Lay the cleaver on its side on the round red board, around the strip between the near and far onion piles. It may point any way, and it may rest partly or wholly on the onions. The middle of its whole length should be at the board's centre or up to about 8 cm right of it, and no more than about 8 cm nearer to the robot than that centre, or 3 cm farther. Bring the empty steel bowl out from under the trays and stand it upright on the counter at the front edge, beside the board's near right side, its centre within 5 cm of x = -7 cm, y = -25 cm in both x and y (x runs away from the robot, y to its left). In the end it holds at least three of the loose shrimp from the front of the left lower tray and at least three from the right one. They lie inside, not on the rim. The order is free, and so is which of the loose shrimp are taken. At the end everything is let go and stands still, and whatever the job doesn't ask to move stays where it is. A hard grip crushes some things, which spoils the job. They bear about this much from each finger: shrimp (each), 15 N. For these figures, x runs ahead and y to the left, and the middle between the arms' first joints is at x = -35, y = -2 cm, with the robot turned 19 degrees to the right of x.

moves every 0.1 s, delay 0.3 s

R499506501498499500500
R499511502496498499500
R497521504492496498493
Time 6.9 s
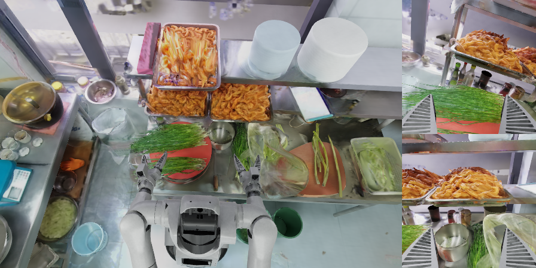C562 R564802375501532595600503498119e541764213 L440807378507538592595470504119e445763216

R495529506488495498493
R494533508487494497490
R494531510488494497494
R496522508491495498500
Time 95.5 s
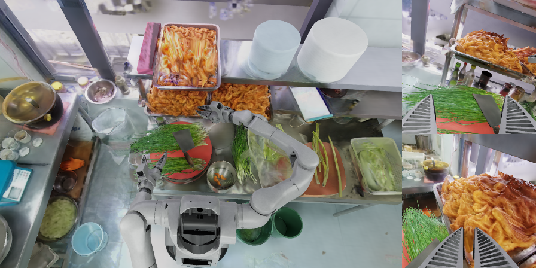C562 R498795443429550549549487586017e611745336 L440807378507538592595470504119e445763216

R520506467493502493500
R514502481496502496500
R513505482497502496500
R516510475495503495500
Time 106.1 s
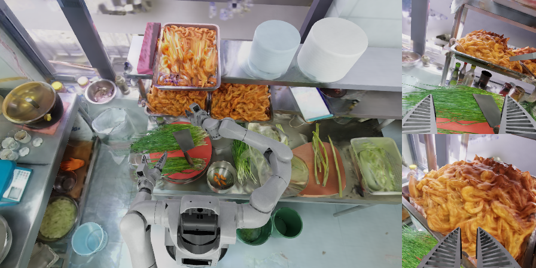C562 R484802449460557572581485557027e587760349 L440807378507538592595470504119e445763216

R500498501
R500498501
R500498501
hold
R500500502
R499502503501501500500
R499504504
R498506503
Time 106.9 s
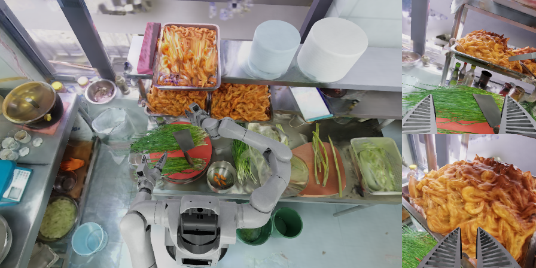C562 R483802449460557571581485557027e587760349 L440807378507538592595470504119e445763216

R499507502500501500500
R499506502
R499506503
R498506503500501500500
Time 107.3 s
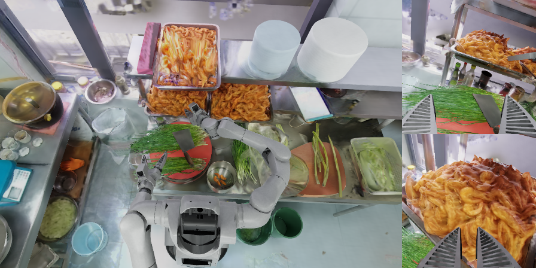C562 R483803451461556573581484556027e586760349 L440807378507538592595470504119e445763216

R498506502
R498506502
R499506503
R498505501
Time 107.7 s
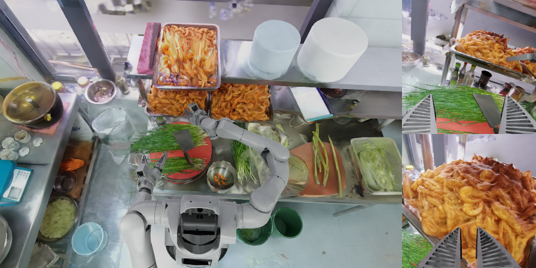C562 R482804452461556573582484555027e585761349 L440807378507538592595470504119e445763216

R498505502
R498505502
R498505502
R498505502
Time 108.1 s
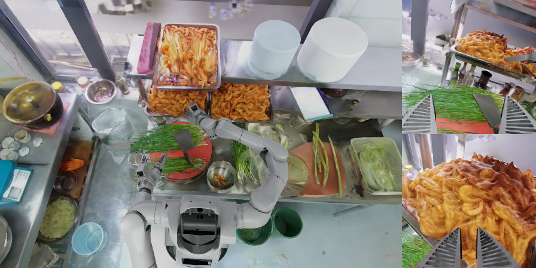C562 R482806454462556573582484555027e584762350 L440807378507538592595470504119e445763216

R498506502
R499505501
R499503500
R499502500
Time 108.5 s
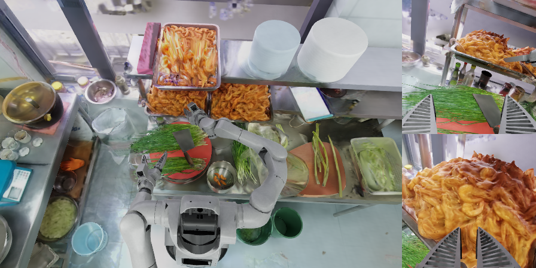C562 R481807455462556573582484555027e583762350 L440807378507538592595470504119e445763216

R500502499
R500502499
R500502499
hold
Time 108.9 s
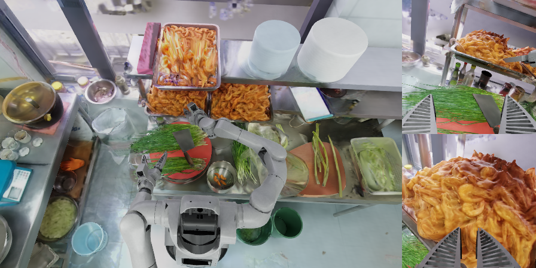C562 R481808455462556573582484555027e582762350 L440807378507538592595470504119e445763216

hold
R500501500500501500495
R500500500500501500495
R499500499500500500495
R500500500500500500495
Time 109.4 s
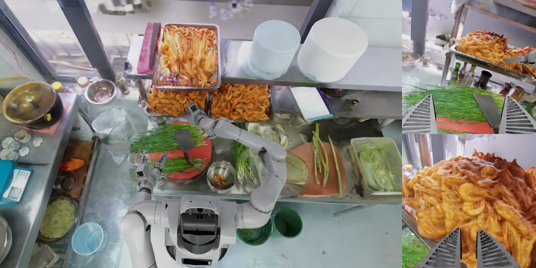C562 R481808455462556573582484555025e582762350 L440807378507538592595470504119e445763216

R500500500500500500495
R500500500500500500495
R500500500500500500495
hold
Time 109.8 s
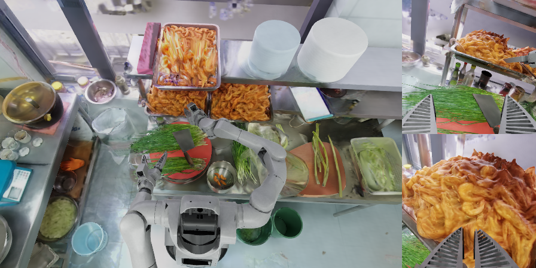C562 R481808455462556574582484555017e582763350 L440807378507538592595470504119e445763216

hold
hold
R500494499
R500489499
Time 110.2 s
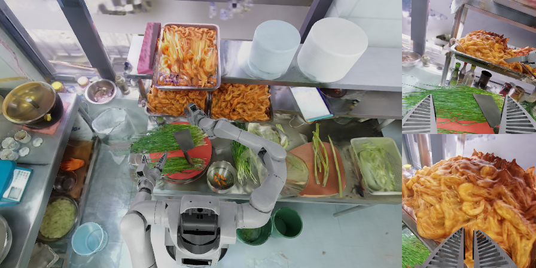C562 R481808455462556574582484555014e582763350 L440807378507538592595470504119e445763216

R501483499
R502476501
R502475499
R502474497
R501482498
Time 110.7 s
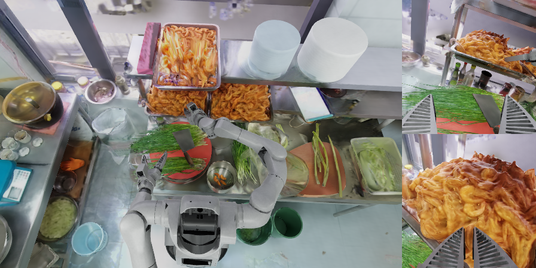C562 R481805454462557573582485555014e582761350 L440807378507538592595470504119e445763216

R501490501
R501496501
R501496501
R501496502
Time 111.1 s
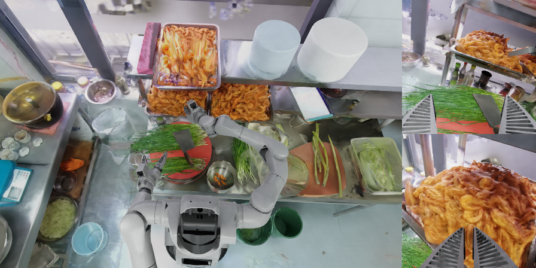C562 R481799453462556573582484555014e583759352 L440807378507538592595470504119e445763216

R501496502
R501496501
R501498501
hold
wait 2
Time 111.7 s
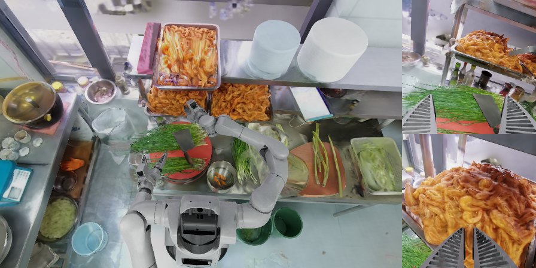C562 R481798453462556573582484555014e583759352 L440807378507538592595470504119e445763216

hold
R505500492498500500500
R511500484496500499500
R518500477494501499500
R522500473493501498500
R523501472494501498500
R523502471494500498500
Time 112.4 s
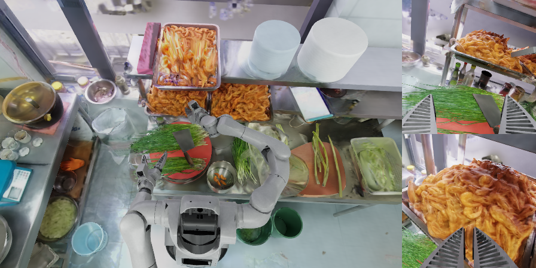C562 R484798448462559571582486555014e585758351 L440807378507538592595470504119e445763216

R523504470493500498500
R524505471493501498500
R517502481496501499500
R516506481496501498500
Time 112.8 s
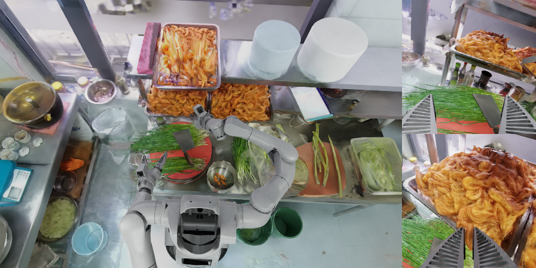C562 R490798438463566566582490556014e591756349 L440807378507538592595470504119e445763216

R519511475495501498500e519489491
R521513472494500498500e523486489
R516507483496501499500
R515510484497501499500
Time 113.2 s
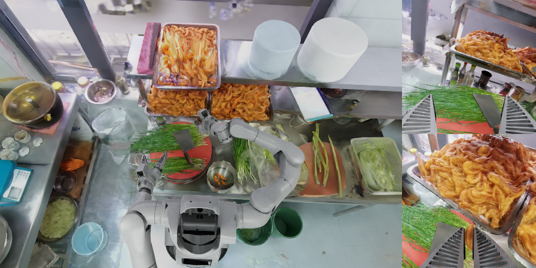C562 R498801426465572560583493556014e597753345 L440807378507538592595470504119e445763216

R516519477496500498500
R519526471494500497500e517494486
R514521479495501498500e514491490
R512514485497501499500
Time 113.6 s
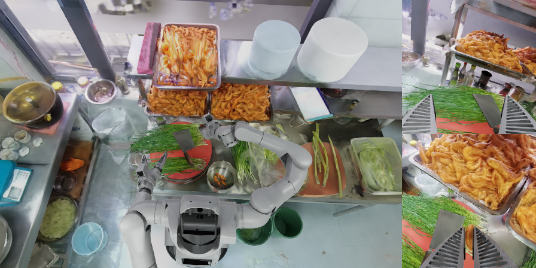C562 R504803418467576556583495556014e604750342 L440807378507538592595470504119e445763216

R513519481497501499500
R516528475495501498500
R512523482496500498500
R513522483497500498500e510498489
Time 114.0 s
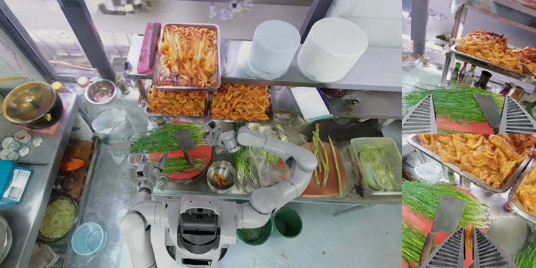C562 R509810411469579552583496556014e608748338 L440807378507538592595470504119e445763216

R515526478496500498500e512498486
R516524479496501498500
R511517487
R511521483497501499500
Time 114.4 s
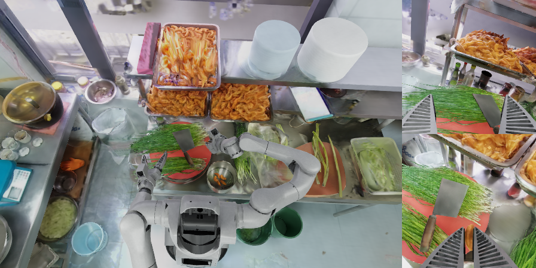C562 R514820401471584547583497556014e612749332 L440807378507538592595470504119e445763216

R514526478496501498500
R517530473495500498500
R512522481497500499500
R512523480496500498500
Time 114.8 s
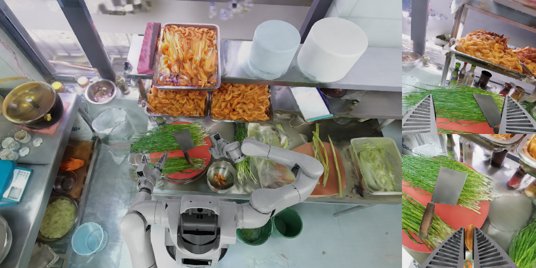C562 R519827395473586544583498556014e615750327 L440807378507538592595470504119e445763216

R514527477496500498500e506501487
R516530474495500498500
R511518484497501499500
R509521487498501499500
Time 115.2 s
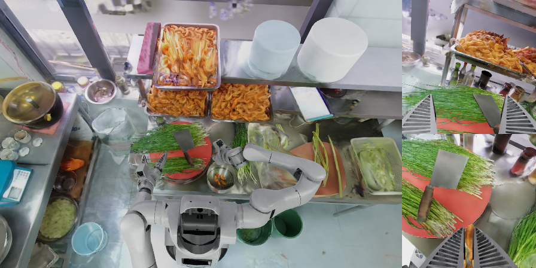C562 R524836387475588540583499556014e617751322 L440807378507538592595470504119e445763216

R510530482497500498500
R512535477496500498500
R508523485497501499500
R506526488
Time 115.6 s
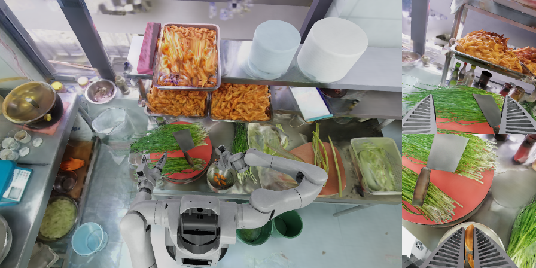C562 R528844380476590536583499556014e619752317 L440807378507538592595470504119e445763216

R506533490498501500500
R507538486497500499500
R504539490
R501541492
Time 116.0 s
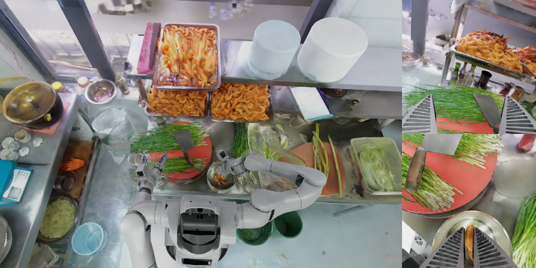C562 R531854376478591534583500555014e620755314 L440807378507538592595470504119e445763216

R500538492
R499534492
R498530494
R498526494
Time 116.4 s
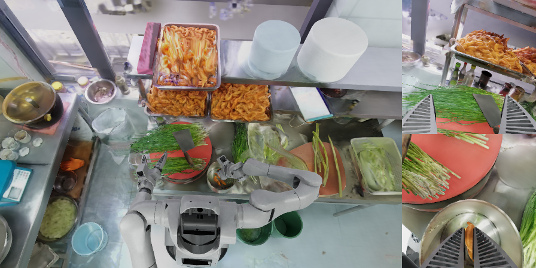C562 R533866374478592533583499555014e618759312 L440807378507538592595470504119e445763216

R499522495
R499518495
R499512495
R499510495e497508496
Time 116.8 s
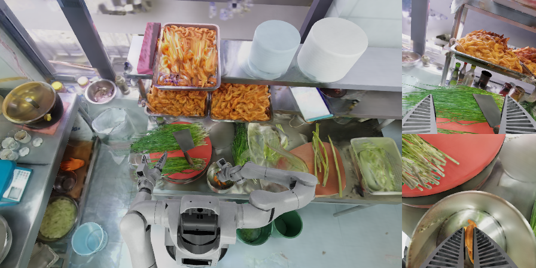C562 R533878374478592533583500555014e616764312 L440807378507538592595470504119e445763216

R499511496e497509495
R500512494
R500510494
R500508498
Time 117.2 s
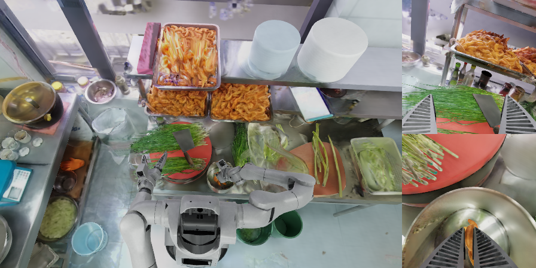C562 R533881374478592533584500555014e615766312 L440807378507538592595470504119e445763216

R499508498
R499508498
R499507497
R499505496499500500517
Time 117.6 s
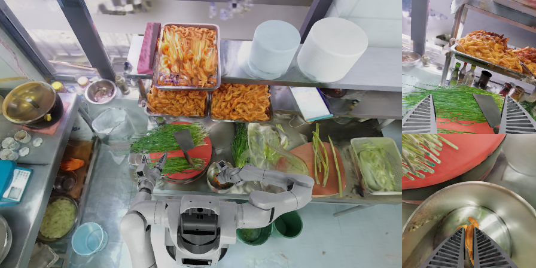C562 R533884373478592532583500555014e615768311 L440807378507538592595470504119e445763216

R499503496499500500517
R499503496499500500511
R500503496
R500503496
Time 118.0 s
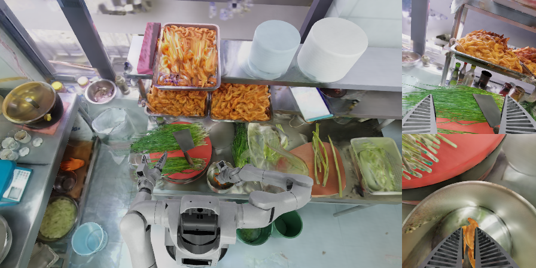C562 R533885373478592533583500555024e614768311 L440807378507538592595470504119e445763216

R500502496
R500502496
R500502497
R500501498
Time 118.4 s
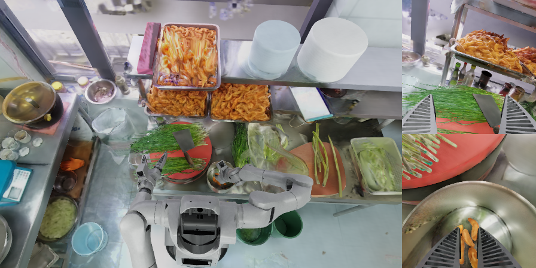C562 R533886373478592532583500555030e614768311 L440807378507538592595470504119e445763216

hold
hold
hold
R500491500
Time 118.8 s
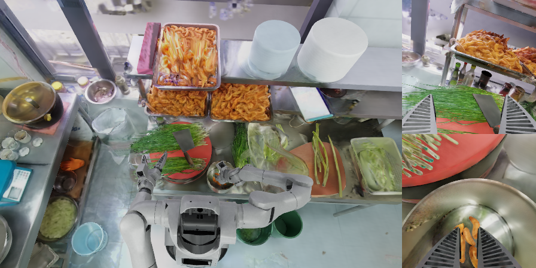C562 R533886373478592532583500555030e614768311 L440807378507538592595470504119e445763216

R500483500
R501464504
R501450508
R499442511
R498439513503499500500
R491440520505497501500e504485508
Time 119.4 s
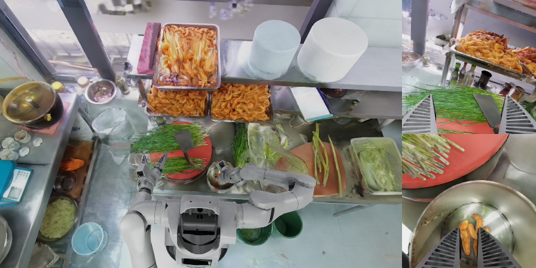C562 R532878370478593530583502555030e616765311 L440807378507538592595470504119e445763216

R485443525505496502500e499489514
R477453525505494502500
R471457532506492503500
R465460537507492503500
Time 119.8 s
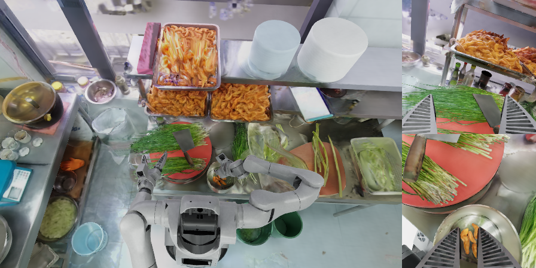C562 R530858373477592532583502556030e619759313 L440807378507538592595470504119e445763216

R464463540507492503500
R462463539507491504500
R462463539507491504500
R463463541508492504500
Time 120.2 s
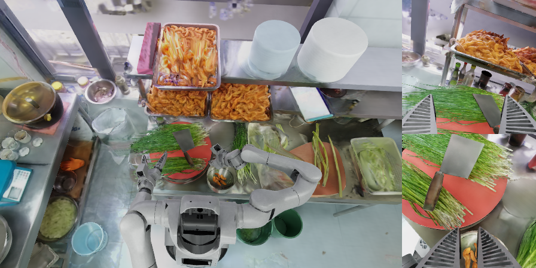C562 R518842385470589534576501564030e615756324 L440807378507538592595470504119e445763216

R463463541508492504500
R463463540508492504500e475499526
R463463539508492504500e473498525
R463467535506492503500
